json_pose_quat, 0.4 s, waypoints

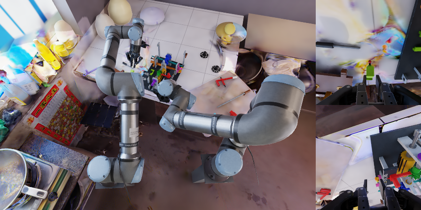R 502 -94 152, 58 -24 -78, 57 80 19, 29. L 738 187 85, -39 24 -89, -51 -86 0, 23. Camera -122 18 1068, 47 0 -89, -4 -100 -2
{"right": {"position": [0.502, -0.094, 0.152], "rotation": [0.334, 0.316, 0.888, -0.015], "gripper": 0.029}, "left": {"position": [0.738, 0.187, 0.085], "rotation": [0.064, -0.937, 0.256, 0.228], "gripper": 0.023}}

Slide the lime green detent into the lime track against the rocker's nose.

{"left": {"position": [0.739, 0.187, 0.081], "rotation": [0.065, -0.937, 0.256, 0.228]}}
